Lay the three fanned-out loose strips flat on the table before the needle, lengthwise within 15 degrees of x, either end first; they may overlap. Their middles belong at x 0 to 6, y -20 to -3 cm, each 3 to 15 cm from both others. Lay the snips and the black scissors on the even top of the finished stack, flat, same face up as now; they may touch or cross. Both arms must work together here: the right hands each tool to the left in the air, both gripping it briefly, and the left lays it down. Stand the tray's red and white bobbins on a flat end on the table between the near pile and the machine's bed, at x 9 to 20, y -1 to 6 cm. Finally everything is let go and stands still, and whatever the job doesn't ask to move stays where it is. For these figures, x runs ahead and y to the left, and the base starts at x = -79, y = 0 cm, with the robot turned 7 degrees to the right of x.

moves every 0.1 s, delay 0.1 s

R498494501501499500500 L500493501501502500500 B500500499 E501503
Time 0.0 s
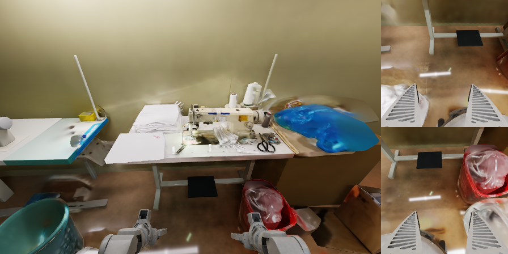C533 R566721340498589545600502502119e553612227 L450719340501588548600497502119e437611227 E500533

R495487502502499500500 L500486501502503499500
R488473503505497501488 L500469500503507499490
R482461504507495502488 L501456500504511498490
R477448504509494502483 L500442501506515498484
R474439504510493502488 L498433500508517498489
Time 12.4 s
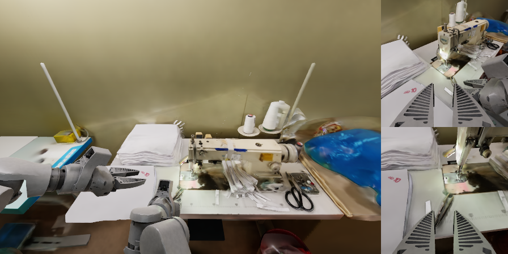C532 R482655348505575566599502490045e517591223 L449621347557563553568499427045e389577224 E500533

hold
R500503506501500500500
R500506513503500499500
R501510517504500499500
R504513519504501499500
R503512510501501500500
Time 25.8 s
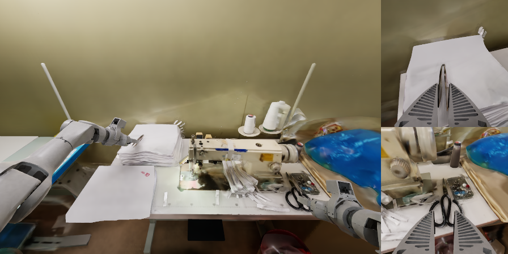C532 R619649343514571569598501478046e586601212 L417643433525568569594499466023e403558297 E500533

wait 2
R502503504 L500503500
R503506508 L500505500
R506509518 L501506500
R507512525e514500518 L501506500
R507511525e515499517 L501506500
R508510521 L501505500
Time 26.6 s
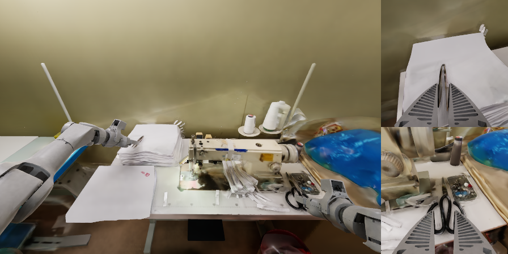C532 R622655350514572568598501478046e588601216 L416646433525568569594499467023e404558298 E500533

R505508514 L501503501
R502505509 L501501501
R500506506 L502499500500500500517
R499507505 L502500500500500500517
R499506503 L500501499500500500513
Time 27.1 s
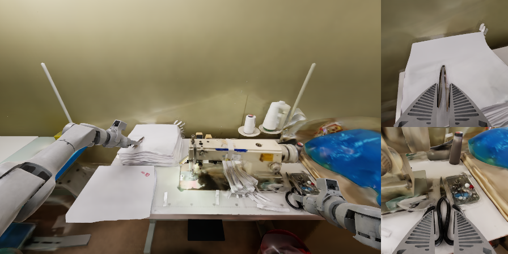C532 R624660354515572568598501478046e590601219 L417647433525568569594499466037e404558298 E500533

R499505503
R499502502500500501460
R499500501500500501460
R499499501500500500471
R499499501500500500471
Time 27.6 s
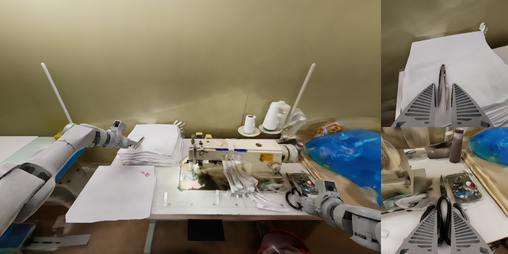C532 R624662354514572568598501478030e590601219 L417647433525568569594499466038e404558298 E500533

R499499501500500500471
R499499501
R499499501
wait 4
R500493500 L499494497
R500486500 L498488494
R501480496 L497482487
R500478492501499500490 L497478482
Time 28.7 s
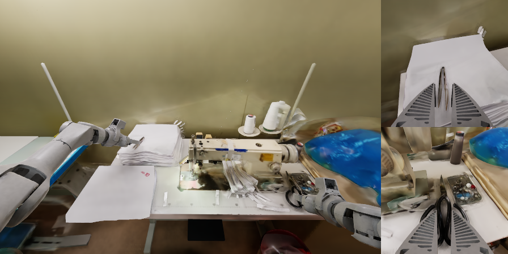C532 R623657354514572568598501478030e590600217 L416641431526568569594499466038e400559293 E500533

R495481471 L506482471499505501500
R490486452500498500490 L515489462499509501500
R484490437499496501490e497473435 L526493450498513501500
R482488432499495501490e494462427 L534495441498516502500
R475491447498486500490 L537496437498517502500
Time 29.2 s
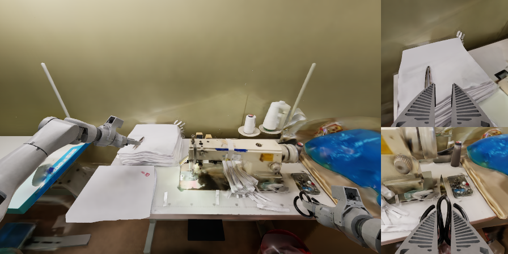C532 R618647333510571570599502483030e591591200 L427632412537568564587499450038e389558279 E500533

R468493465498478500490 L537498436498517502500
R465493481499471499490 L537497436498517502500
R462493489499467499490 L539496437498518502500
R459493494499467499490 L541496439498519501500e491491477
R456493499500467499490 L542495442499519501500e494495482
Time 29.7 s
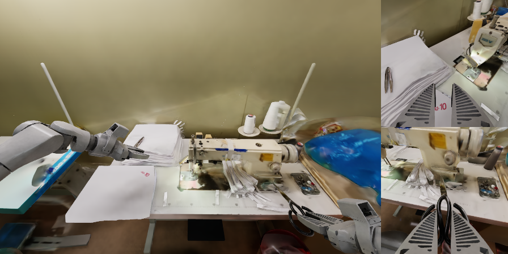C532 R598642324475571565594502533030e605572188 L446626381554570548567499426038e382552265 E500533

R451492506500468500490 L547498447499520501500
R448490512500469500490 L551498451499522501500
R442488520501471499490 L554496459500524501500
R436487525501471499490 L558493465501525501500
R439486527502473499490e526498572 L558489475502524500500e513514530
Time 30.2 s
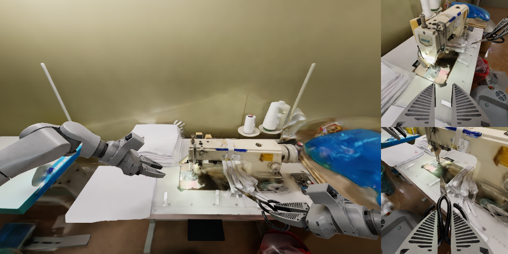C532 R570639330445572543564504577030e621565208 L471627357566572521532497405038e382552266 E500533

R444485529502475499490e520494574 L557488481503523499500e516514535
R456484527503480500490 L549489487502519499500
R468482528504484499490 L538490492502515499500
R477487519503489499490 L525492496502510499500
R488485521504493498490e499503528 L516496498502506500500
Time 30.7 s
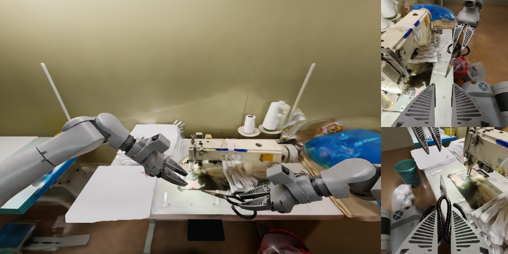C532 R547637339434571523536504593029e629562237 L492624349570571500502498400039e388555279 E500533

R488489515502494499490e493519519 L507499500501503500500e501489509
R485485516503494501490 L502500500e498486506
R483485517503493501490 L497497506
R481489515502492500490e485527526 L499499503
R476484521503490500490e479532533
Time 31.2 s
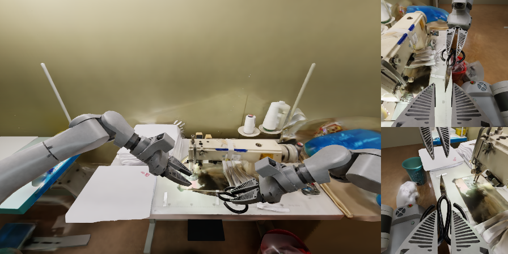C532 R540635343433573515524502597029e626568249 L494624349570571499500499400039e389553282 E500533

R468486519501489502490
R475485519502492502490 Le498490503
R484486516503495501490 Le498488503
R493494507501497500490 L497496505
R499497503
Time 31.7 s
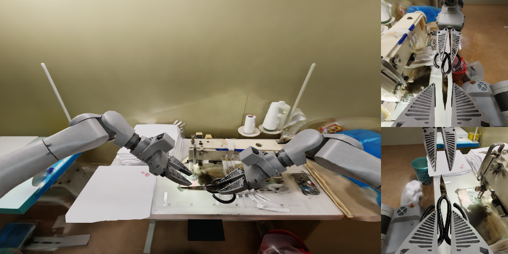C532 R529632348431572507511501599029e619577261 L494624350570571499499500400039e389551283 E500533

hold
hold
hold
hold
hold
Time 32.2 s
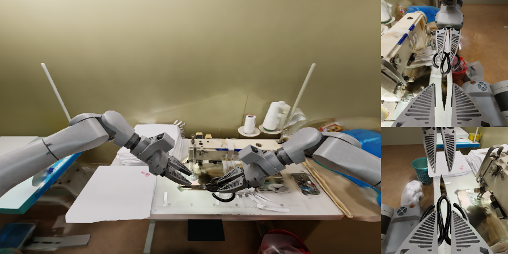C532 R529632348431572506511501599029e619577262 L494624350570571499499499400039e389551283 E500533

hold
hold
L504505499
L508509499
L516516499
L520521499
